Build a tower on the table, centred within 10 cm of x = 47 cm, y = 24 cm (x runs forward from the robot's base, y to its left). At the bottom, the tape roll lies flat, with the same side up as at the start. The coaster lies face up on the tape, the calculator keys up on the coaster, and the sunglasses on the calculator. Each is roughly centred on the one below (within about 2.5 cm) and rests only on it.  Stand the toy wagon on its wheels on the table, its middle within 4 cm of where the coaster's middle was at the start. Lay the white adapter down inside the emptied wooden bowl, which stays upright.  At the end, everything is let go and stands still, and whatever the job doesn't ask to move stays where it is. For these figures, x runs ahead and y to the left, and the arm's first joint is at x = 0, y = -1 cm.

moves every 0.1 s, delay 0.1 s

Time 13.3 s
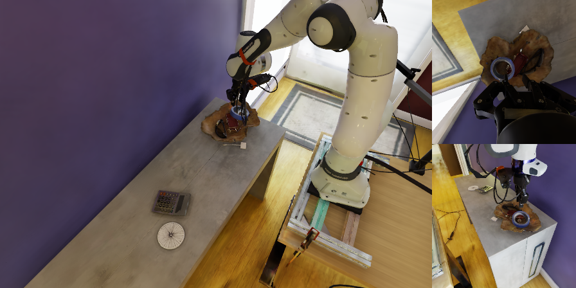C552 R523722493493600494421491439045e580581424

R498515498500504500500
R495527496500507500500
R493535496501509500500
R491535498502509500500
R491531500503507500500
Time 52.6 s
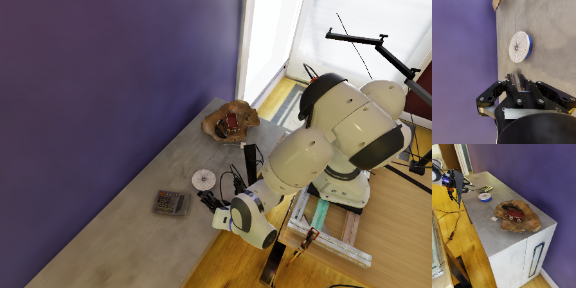C552 R482736377437545563536589473031e566597349

R474513485503476493500
R478513488502481494500
R486512492500489496500
R492511495500494498500
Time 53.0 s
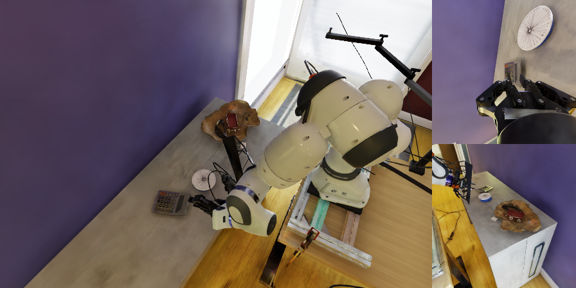C552 R473737371424548544549587490031e564597351

R497511498
R499511499
R499510499
R499510499
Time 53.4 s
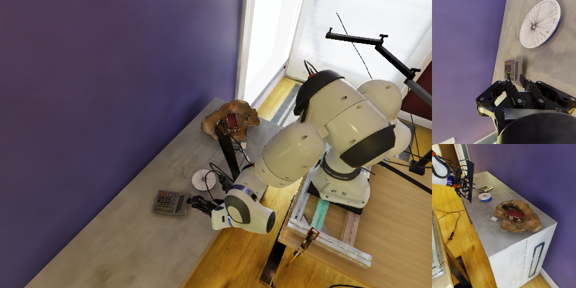C552 R472738371423549542550586492031e564598351

R499508499
R499505500
R499502499
hold
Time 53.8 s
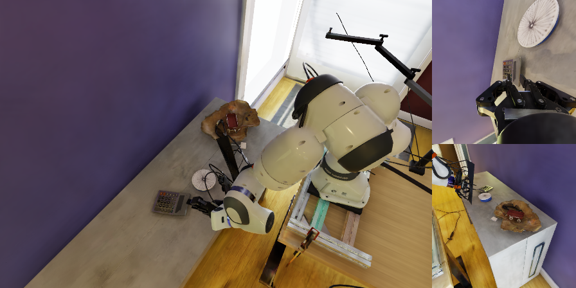C552 R472740371423549542551586492031e563600349

hold
hold
hold
hold
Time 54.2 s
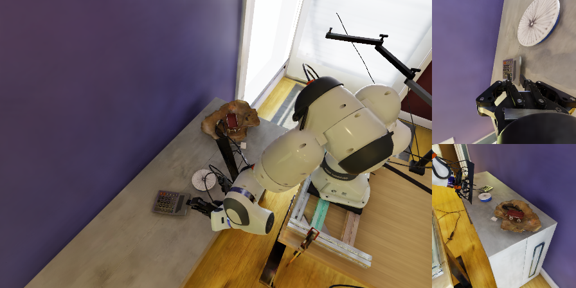C552 R471740370423549541550586492031e563600348

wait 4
R501513502
R500524503
R500526503
R497526503
R493523503500501500500
R490518503
